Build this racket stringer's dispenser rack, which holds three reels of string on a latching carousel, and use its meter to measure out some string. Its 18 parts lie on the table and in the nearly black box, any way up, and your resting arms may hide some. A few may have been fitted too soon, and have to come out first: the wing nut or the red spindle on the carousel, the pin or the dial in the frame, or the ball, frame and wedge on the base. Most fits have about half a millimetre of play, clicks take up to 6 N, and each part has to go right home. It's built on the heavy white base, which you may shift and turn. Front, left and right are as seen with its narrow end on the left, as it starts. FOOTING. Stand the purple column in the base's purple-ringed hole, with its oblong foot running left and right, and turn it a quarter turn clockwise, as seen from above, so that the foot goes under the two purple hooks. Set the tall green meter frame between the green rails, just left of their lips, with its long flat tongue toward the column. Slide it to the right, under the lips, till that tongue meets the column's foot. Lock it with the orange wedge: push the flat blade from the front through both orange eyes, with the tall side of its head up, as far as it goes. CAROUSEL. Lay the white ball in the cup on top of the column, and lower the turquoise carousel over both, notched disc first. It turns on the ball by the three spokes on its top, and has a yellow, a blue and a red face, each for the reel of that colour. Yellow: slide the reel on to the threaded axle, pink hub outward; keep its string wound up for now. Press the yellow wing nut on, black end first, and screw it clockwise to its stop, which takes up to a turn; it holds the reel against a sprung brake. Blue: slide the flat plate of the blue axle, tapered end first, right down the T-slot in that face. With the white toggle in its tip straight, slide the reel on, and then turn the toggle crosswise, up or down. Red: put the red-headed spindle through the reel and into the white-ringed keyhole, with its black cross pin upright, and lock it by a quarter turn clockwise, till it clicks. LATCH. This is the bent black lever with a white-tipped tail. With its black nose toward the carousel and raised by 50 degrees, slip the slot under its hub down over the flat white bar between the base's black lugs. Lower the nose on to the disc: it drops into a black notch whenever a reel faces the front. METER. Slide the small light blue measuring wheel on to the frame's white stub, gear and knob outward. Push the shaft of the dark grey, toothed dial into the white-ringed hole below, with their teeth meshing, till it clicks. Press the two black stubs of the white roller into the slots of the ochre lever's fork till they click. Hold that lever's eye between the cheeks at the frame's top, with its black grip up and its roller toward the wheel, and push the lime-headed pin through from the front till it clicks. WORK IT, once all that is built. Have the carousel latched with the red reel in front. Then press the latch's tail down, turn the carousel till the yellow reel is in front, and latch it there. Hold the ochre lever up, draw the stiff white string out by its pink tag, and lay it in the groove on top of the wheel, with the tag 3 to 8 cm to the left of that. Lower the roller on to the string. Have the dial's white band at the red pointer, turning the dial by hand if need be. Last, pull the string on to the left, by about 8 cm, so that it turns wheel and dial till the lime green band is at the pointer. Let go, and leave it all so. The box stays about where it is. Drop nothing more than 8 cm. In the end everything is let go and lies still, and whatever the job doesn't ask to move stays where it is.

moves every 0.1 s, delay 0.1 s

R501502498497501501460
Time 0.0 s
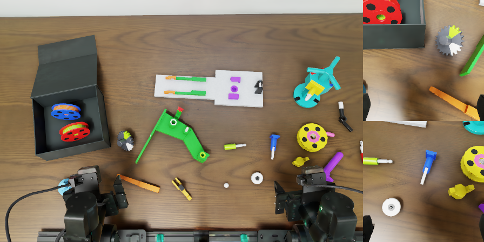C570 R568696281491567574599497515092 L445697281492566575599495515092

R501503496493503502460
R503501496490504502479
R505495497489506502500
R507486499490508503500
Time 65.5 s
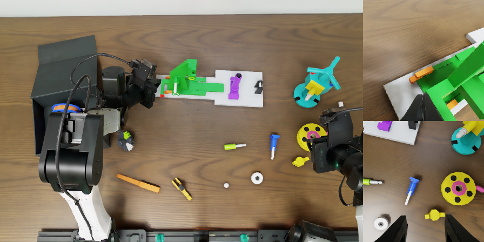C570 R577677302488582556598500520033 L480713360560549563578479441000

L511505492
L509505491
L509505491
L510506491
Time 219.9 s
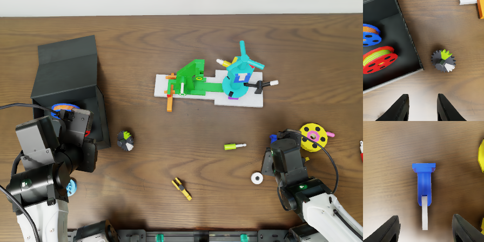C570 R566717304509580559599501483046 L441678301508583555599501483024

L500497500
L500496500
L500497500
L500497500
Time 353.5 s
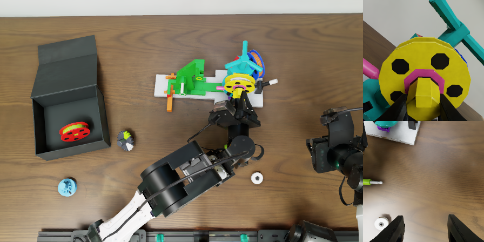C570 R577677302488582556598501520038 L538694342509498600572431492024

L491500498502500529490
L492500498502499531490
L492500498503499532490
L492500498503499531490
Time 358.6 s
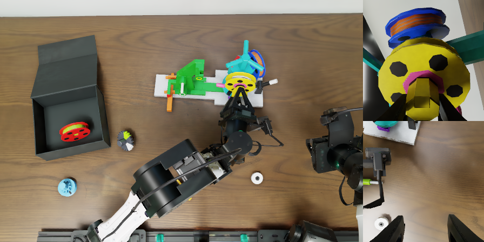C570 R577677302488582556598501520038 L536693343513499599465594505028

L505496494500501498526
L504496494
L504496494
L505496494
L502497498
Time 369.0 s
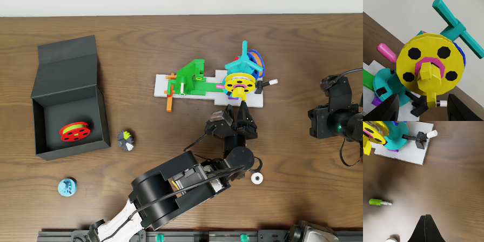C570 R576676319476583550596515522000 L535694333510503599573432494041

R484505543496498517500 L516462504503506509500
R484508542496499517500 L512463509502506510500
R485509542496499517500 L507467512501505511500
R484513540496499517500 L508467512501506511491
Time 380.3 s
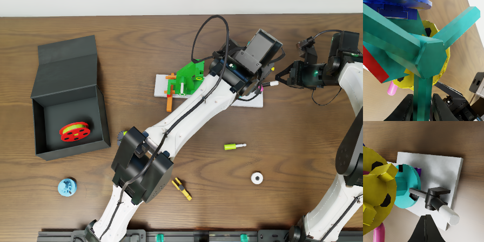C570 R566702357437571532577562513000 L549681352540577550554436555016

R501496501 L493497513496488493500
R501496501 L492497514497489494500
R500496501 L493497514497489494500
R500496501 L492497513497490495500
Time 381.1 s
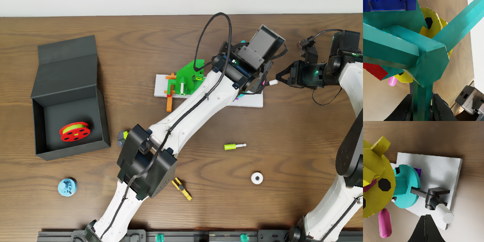C570 R566702357438571533578561513000 L550681354540577550537437568016

L498497503
L500497501500499499500
L501497501
L500497501501500500500
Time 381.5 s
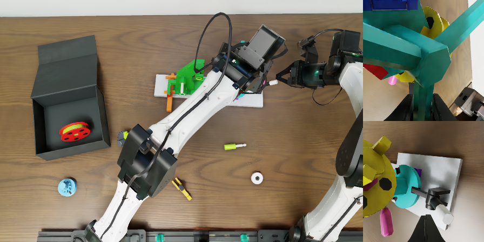C570 R566701357438571533578561513000 L550681354540577550535437569016

L500497501
L500497501
L500497501
L500497501
L500497501
L500497501
L500498501
L500498501
L500498501
L500498501
L500498501
L500498501
L500498501
L500498501
L500498501
L499498501
L500498501
L500498501
L500498501
L500498501
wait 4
L500499500500500499512
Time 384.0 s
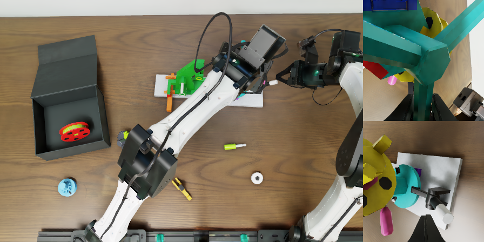C570 R566701357438571533578561513000 L550681355539577551535437569016

L500499500500500499512
L499501499499500500507
L498502498
L498502498
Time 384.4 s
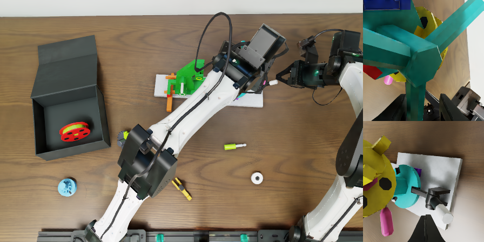C570 R566701357438571533578561513000 L550680355540576552534436568028

L498502498
L498502498
L498502498
L499502498
L499501499
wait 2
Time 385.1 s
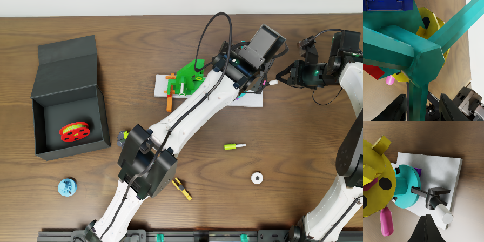C570 R566701357438571533578561513000 L550680355539576551535436569028

hold
R509494498504500499540 L493493492
R519489496507501497540 L486486483499499502500
R527489492509501497536 L474478484500499503500
R528491489509500497514 L467468490503499502500
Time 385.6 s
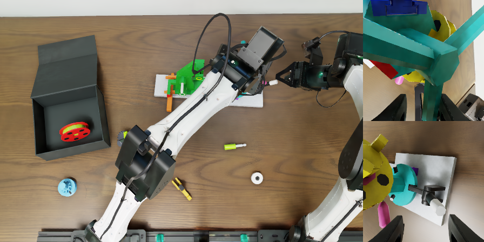C570 R570700356440571536579560513042 L548680352538579549536439570028

R527496486508498498507 L462466494504500502500
R518499490506497499500 L467477498503500503500
R520500488506497497500 L463485499503502505500
R523501483506498496500 L460491496504505508500
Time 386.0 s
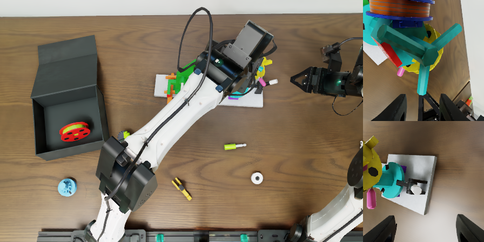C570 R580698352442570542580558514052 L540670349537577551536437569028

R530501479507499495500 L455490493504507510500
R522500485506499496500 L466488496504506507500
R520501485506498496500 L466488495505507507500
R522502482507498495500 L463494492504508509500
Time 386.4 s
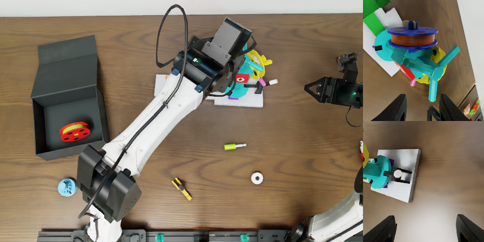C570 R589699346446570547583554515052 L527667348533578553543437565028

R529503478508499494500 L455496490504509511500
R521501485507498495500 L466495493504507508500
R519501484507497495500 L466495492505508508500
R520502481507497494500 L463498489504509510500
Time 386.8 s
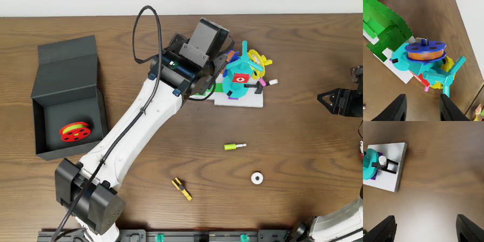C570 R598699339450570551585549516052 L516664345531579553552439560028

R527503475507499494500 L456499488504510511500
R519502483506498495500 L467498492504508508500
R518503482506498494500 L468499489504509509500
R518504479506498494500 L466503486503510510500
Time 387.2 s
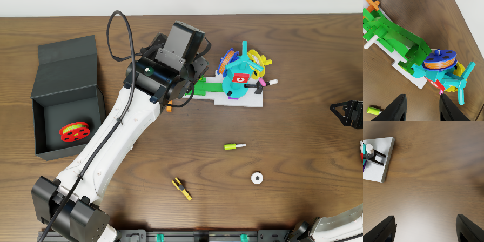C570 R607700332455569556588544517052 L504663342528579554560441554028

R525504473506499493500 L458503484503510511500
R518502482506498494500 L468501488503508509500
R515504480505498494500 L471501487504510509500
R515507475504498494500 L469504485503511510500
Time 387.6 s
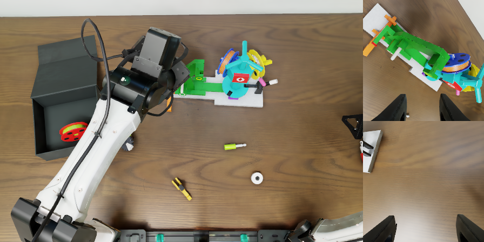C570 R614701325461569560591538516052 L494662338525580555569445548028

R522509469504500493500 L462505482503511511500
R515506478503498495500 L473502487503509509500
R513506478503498494500 L474502485503510509500
R515507475504498492500 L471506483502512510500
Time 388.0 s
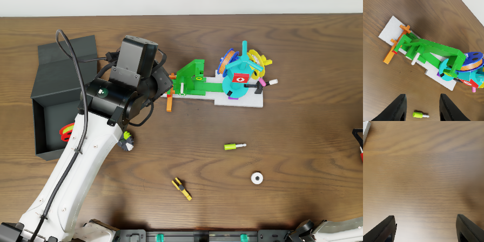C570 R622703316466570563594532515052 L484661334523580556577450540028

R520510468505500491500 L463507479502512512500
R513508478504499493500 L475504485503510509500
R511507478504498491500 L477505484503512509500
R512507474504498490500 L473509481502512511500
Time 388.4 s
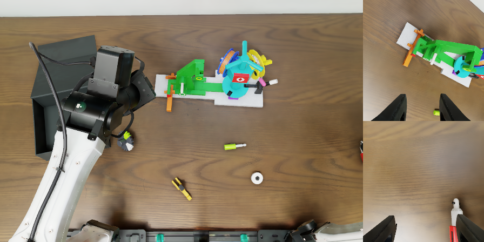C570 R627706306473570566596525512052 L475661329521580556584456532028

R517509466504500488500 L466511478502513513500
R512508477503499491500 L477508484502511510500
R509511478502498489500 L477510483502512510500
R510514476503499487500 L473515479502513511500
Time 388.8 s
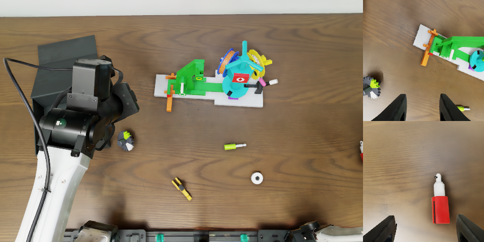C570 R632708297482570569598516510052 L466662323518580557590463523028

R512517469503501486500 L467518474502514513500
R506521485501499490500 L468517472502516515500
R500523504501497494500 L469519473502518516500
R495523514500497499500 L473520476501517515500
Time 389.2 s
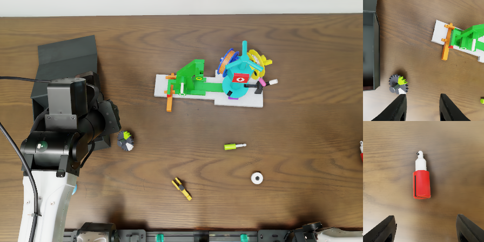C570 R637712289494570571600502507052 L456665316515581557595472515028

R491520511499498504500 L477520477501517514500
R490517505498499507500 L481519479501516512500
R493513502498500506500 L484519481501515511500
R494512502498500505500 L488517484500514509500
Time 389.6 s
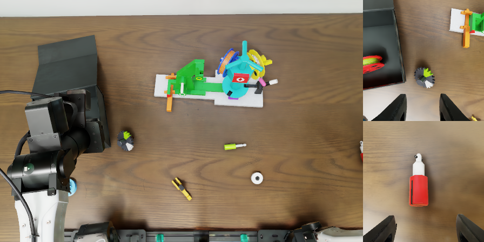C570 R637715292496569572600497509052 L446669308510581558599487501028

R494512502498500505500 L494514489500511507500
R494512502498499505500 L496513492500509505500
R495510501498499504500 L497514493500507504500
R498505501 L496514494499506504500
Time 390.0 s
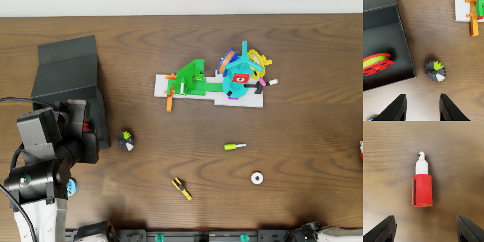C570 R636717292493569572600500509052 L443672304509581557600495492028

L496513495500506503500
L495512495500505503500
L496512495500505503500
L497511497501505503500
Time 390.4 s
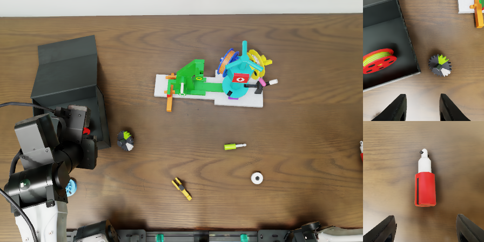C570 R635718292492570571600501510052 L441675302508582557599498488028

R502499501 L498509498501504502500
R502499501 L499507499500503501500
R502499500 L500506501
R502498500 L500506501
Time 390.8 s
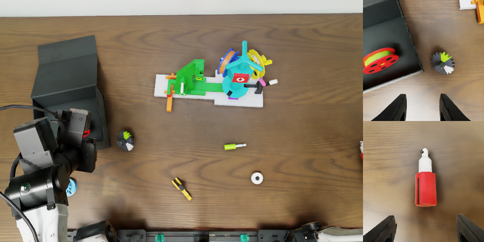C570 R635718292492570571600501510052 L441676301508582557599501485028

R502498500 L500506501
R503498501 L500506501
R503499500 L500505500
R502499500 L500504500
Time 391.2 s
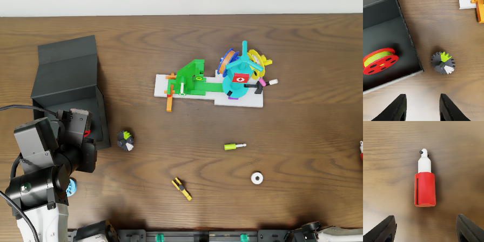C570 R635718292492570571600501510052 L441676301508582557599501485028

L500502501
hold
hold
hold
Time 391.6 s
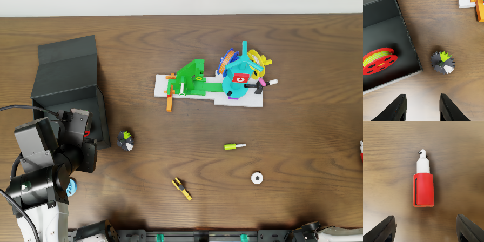C570 R636718293493570571600501510052 L441677301509582557599500484028

hold
R499503502
R498505504
R496507506
R494509506
R492511505
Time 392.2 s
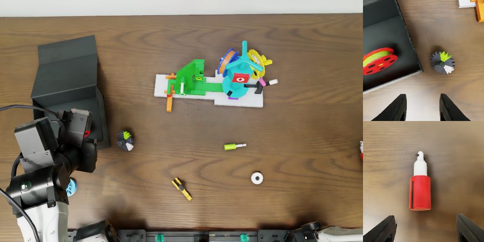C570 R636718294493570571599499510052 L441677301509582556599500484028

R489512504499500503500
R488512502498501504500
R488510500498501504500
R490508498499501504500
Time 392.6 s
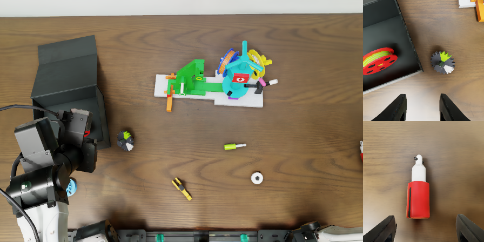C570 R637720296494569572599498511052 L441677301509582556599500484028

R490507498499501503500
R490507498499500503500
R490506498499500503500
R493504499
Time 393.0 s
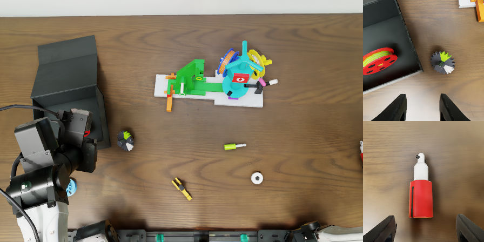C570 R636721296493570571599499510052 L441677301509582556599500484028

R495503499
R497502499
R498501499
hold
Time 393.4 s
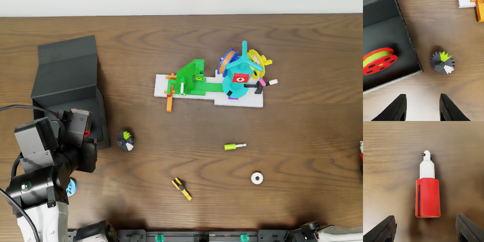C570 R634722295492570571599501510052 L441677301509582556599500484028

R499504504
R499507507
R499508508
R500505504
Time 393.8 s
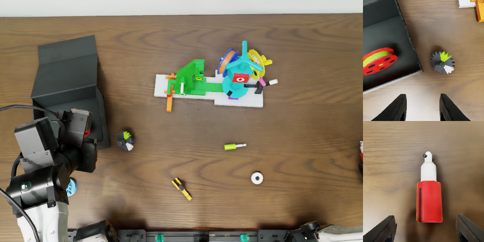C570 R634723297492570571599501511052 L441677301509582556599500484028

R501504504
R501505505
R500506506
R499506506
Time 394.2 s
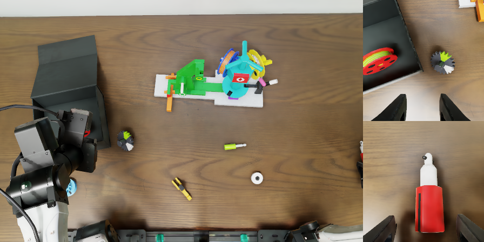C570 R634724298492570571599501511052 L441677301509582556599500484028

R500505504
R501503502
hold
hold
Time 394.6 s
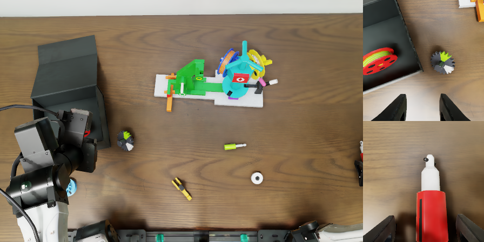C570 R633726300491570571599501511052 L441677301509582556599500484028

hold
R501501500500501500460
R501501500500501500460
R500501500499500500468
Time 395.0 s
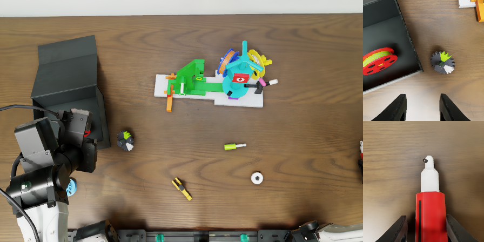C570 R633726300492570571599501510028 L441677301509582556599500484028

R500501499499500500477
R500501499499500500477
R500501499499500500477
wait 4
R506486502501500497490 L496497502499501502519
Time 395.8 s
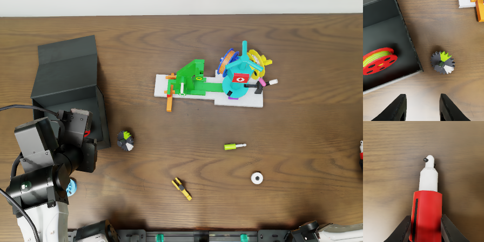C570 R633726300492570571599501510024 L441677301509582556599500484028

R511472504502500495490 L492495505498501504519
R516461506503500493490 L490492507498502506509
R512450511504499491490 L489491506498504507500
R505442514504498491490 L489494504497505508500
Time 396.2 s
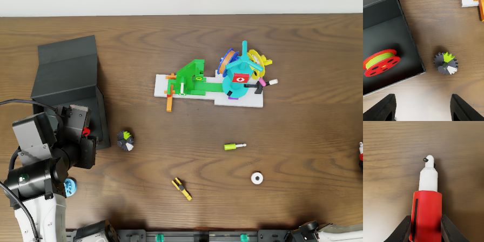C570 R633723299491572569599504510024 L439677303508583555599502483047

R498443515504498493490 L490496503497506508500
R491448514503498494490 L490497503497507508500
R486452513501498495490 L489497504496508509500
R480452513501498495490 L489497504495508509500
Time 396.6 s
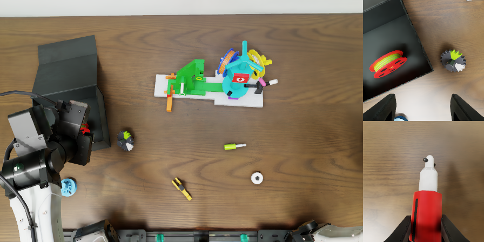C570 R628711301489574566599503513024 L437677305506586551597507477047

R490460512502499494490 L491497503497507508500
R487463511502500495490 L489497503496508508500
R480465509501500497490 L488498504495510509500
R472462509500499498490 L486499507494511510500
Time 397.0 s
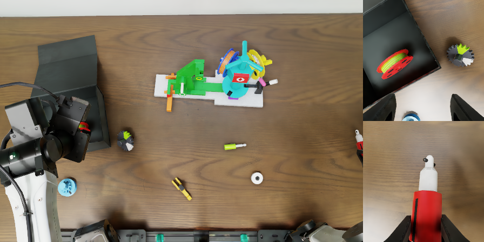C570 R619704302488577562599503516024 L434677306504588546595511470047

R482468508502500497490 L489499504495509508500
R481471507502500497490 L488499504495510508500
R477470506501500498490 L486499504494512509500
R468466506501500498490 L484501506493513510500
